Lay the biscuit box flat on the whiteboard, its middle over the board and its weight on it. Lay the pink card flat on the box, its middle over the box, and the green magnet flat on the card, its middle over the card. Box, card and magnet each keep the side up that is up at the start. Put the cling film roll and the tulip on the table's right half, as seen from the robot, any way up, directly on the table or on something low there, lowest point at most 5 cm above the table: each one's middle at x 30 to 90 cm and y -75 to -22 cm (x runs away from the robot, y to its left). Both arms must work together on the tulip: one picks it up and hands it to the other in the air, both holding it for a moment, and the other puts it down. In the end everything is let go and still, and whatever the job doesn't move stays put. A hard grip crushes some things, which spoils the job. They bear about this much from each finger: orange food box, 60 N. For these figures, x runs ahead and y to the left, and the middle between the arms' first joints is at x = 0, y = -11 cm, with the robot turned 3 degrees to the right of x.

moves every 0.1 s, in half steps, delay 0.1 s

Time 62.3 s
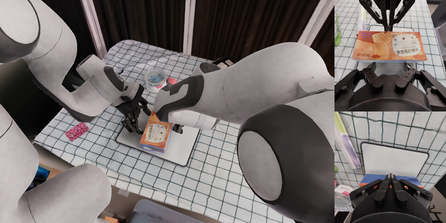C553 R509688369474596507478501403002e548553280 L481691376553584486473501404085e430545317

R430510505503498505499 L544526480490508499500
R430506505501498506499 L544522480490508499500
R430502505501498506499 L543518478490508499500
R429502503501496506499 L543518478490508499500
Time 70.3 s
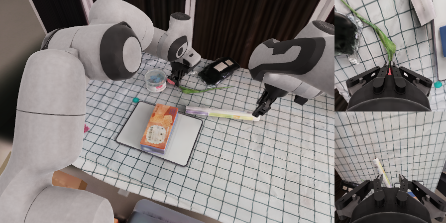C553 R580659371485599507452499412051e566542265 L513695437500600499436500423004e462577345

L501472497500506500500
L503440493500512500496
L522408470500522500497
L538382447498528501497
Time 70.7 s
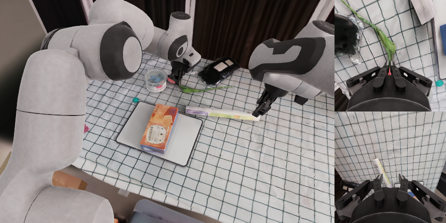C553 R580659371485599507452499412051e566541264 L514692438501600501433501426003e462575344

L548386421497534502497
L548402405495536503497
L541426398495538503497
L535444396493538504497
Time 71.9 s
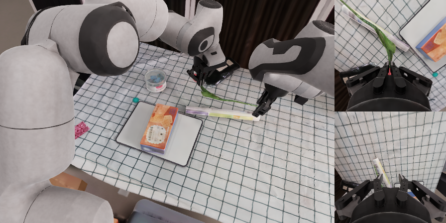C553 R580659371485599507452499412051e566541264 L536672415502600500407502462003e465559332

L502480454500514504497
L500480458499514503496
L498482462499512503496
L499482463499512503496
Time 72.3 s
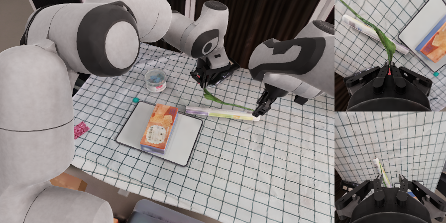C553 R580659371485599507452499412051e566541264 L538671411501600500405501468004e465558331

L499482463499512503496
L500482465499512503496
L496482467499510503496
L493484474499506503496
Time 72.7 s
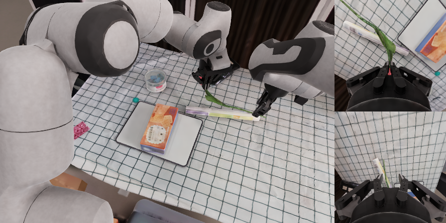C553 R580659371485599507452499412051e566541264 L540671409501600500404501472004e465558330

L488484477
L487486480
L487486480
L487486480
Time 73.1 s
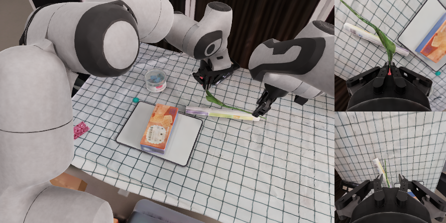C553 R580659371485599507452499412051e566541264 L540671409501600500404501473004e465557330

L489486481
L489488486
L490492492
L493498497
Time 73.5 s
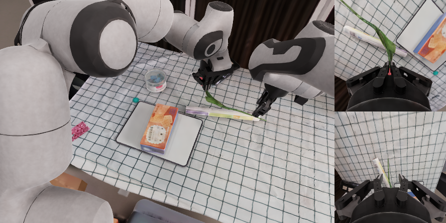C553 R580659371485599507452499412051e566541264 L539669406500600500403500474003e465555328

L496502500
hold
L503502501
L505502501
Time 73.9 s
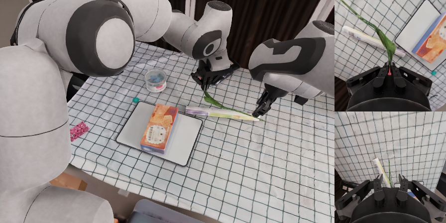C553 R580659371485599507452499412051e566541264 L538669406500600500403500474003e464555328

L505502501
L504502502
L503502505
L503502505
L503502505
L503502505
L503502505
L503502505
L502502503
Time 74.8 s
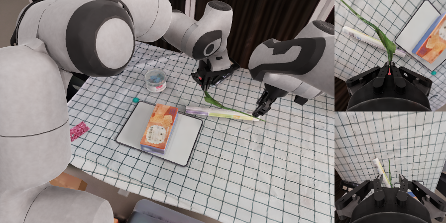C553 R580659371485599507452499412051e566541264 L538669406500600500403500474003e464555328

L502502503
hold
hold
hold
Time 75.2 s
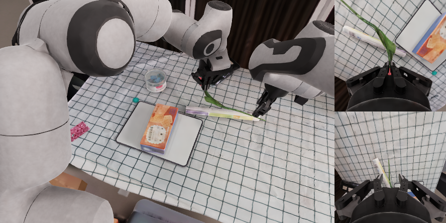C553 R580659371485599507452499412051e566542265 L538669407500600499403500474003e464555328

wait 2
R495520508502498499500
R491536515502496499500
R490538518
R494548520500494500500
R498550520
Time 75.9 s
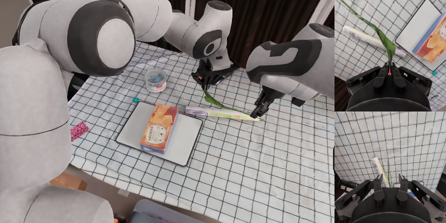C553 R578662371485599507454499411051e566542266 L538669407500600499403500474003e464555328

R503546520502494499500
R505540520
R505536520
R504532518
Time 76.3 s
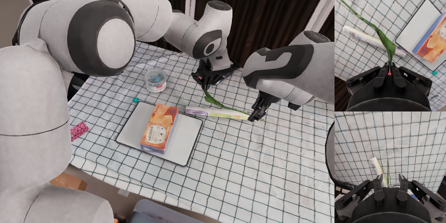C553 R578667372484599507456499410051e566544268 L538669407500600499403500474003e464555328

R504530518
R503530517
R503526517
R503524517500500500492
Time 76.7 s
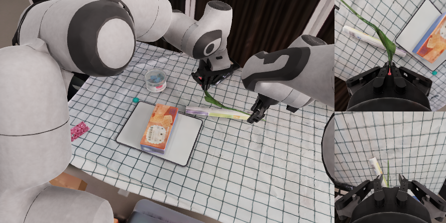C553 R578670372484599507457499410051e566545270 L538669407500600499403500474003e464555328

R503520517500500500492
R503516517502500499479
R504514518502500499485
R504512518502500499473
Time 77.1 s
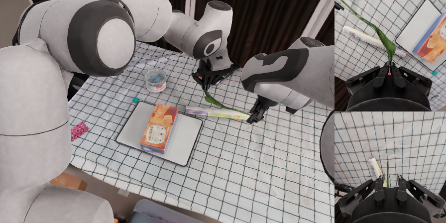C553 R578671372484599507457499410031e567545271 L538669407500600499403500474003e464555328

R503512517502500499482
R503512517502500499473
R502510515502500499479
R500510512500500500488
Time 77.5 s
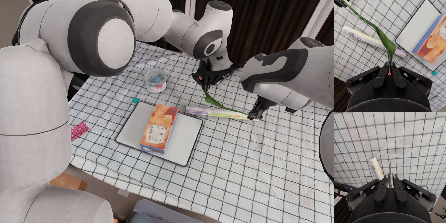C553 R578671373485599508456500410005e567546271 L538669406500600499403499475003e464555328

R499508505498500501495
R498506504498500501495
R500504500498500501495 L504498500
L506498499
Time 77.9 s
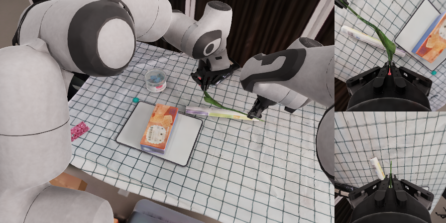C553 R578672374484598508456500410005e567546272 L538669407499600499403499474003e464555328

L506498499
L506498499
L505498497
L503498498
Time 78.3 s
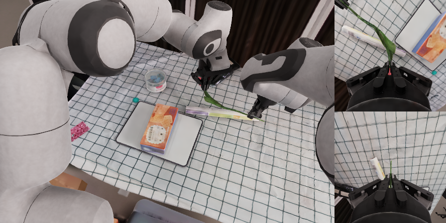C553 R578672374484598508456500410005e567547272 L538669407500600499403500474003e464555328

hold
hold
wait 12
L501500497500500500517
R497498499 L501500497500500500517
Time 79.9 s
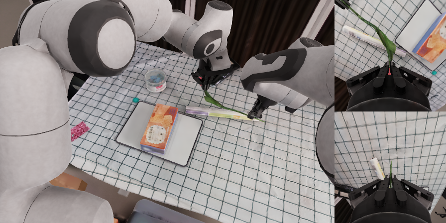C553 R578672374484598507456499410005e567547273 L538669407500600500403500474005e464555328

L501500497500500500532
L497502499500500500523
R504498502 L491504501498502501522
R508498502 L489506502499500503514
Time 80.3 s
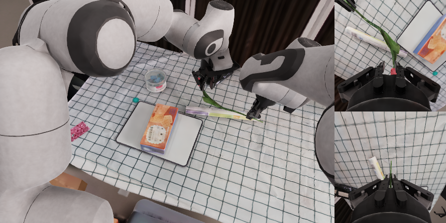C553 R577672373484598506457499410005e567547273 L540668406501600500404501474039e465555328

R510498501 L488476503499502503506
R510498501 L488446503
R508498502 L489440502
R508498502 L465436493498490501531
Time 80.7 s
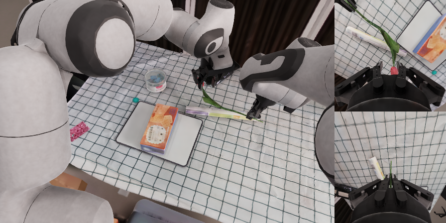C553 R577672373484598506457499410005e567547273 L539664407500600502404501473045e464553326

R504498502 L446442484496480500531
R521500485502490499495 L421462474496470500528
R540502469502478499495 L403478468494462501519
R559504450502468499495 L397492462496458500510
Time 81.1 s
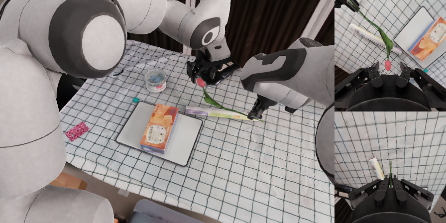C553 R580672373484598507460500408005e568547272 L531658406500600501407500462075e461548321

R567508433500464500495 L397498462497458499500
R567508422500462500495 L400502463499456498500
R562508418498460501495 L401502464499456498500
R558508418498460501495 L402500466500456500500
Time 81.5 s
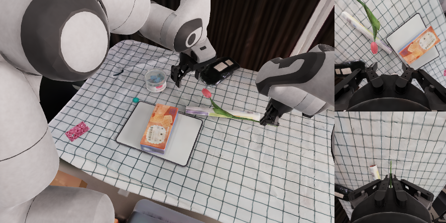C553 R592675365484599505476501403005e571546270 L516658402500600499418499443076e457543314

R556510419498460501495 L405500467502456499500
R554514420497460499495 L406500469502456499500
R554518420497458499495 L407502467502456499500
R554526420496458500495 L407502467501458497500
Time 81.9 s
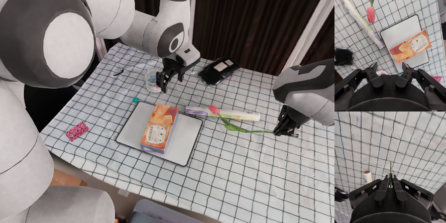C553 R602677356483598502494501400005e575545268 L502659398499600499432499427076e454539307

R554532423496458500495 L409504469501458497500
R549546430497458499495 L409504469501456497500
R544558438496458498495 L410504471502456499500
R528560457496466498495 L411504473503456498500
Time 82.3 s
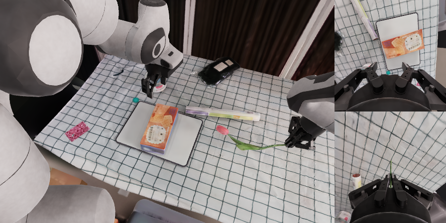C553 R610682346482598499513501401005e579546268 L487661394499600499450498414076e452536301

R513558476496474498495 L412506472503458498500
R503542489498484497495 L412506472502458496500
R498528497499488498495 L413506473501458497500
R498514501499492498495 L413508473501456497500
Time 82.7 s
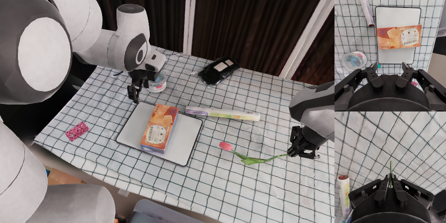C553 R612688343482598496522500402005e581547269 L473663390499600499469499405076e450534296

R500508500499494498495 L414508475502456499500
R501506502 L415510477503458498500
R501506502 L415510477503458498500
R501506502 L415510477503458498500
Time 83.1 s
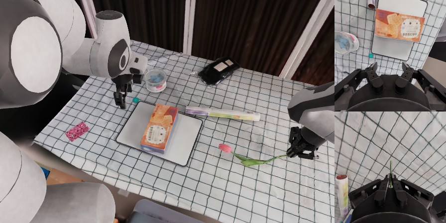C553 R612689343482598496523500403005e581548270 L459666386499600499491499400076e448533293

R503506501 L416510478501456497500
R503506501 L416512478501456497500
R503504501 L418512480501458497500
L416516481503458498500
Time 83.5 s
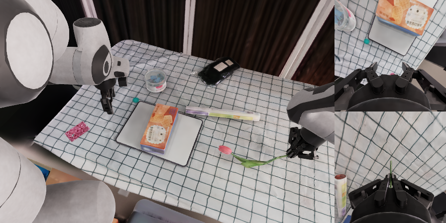C553 R612690343483598495525500403005e581548270 L445668382499600499513499401076e446533291

L416516481503458498500
L416518481502458499500
L417520483502458499500
L418524485502458499500
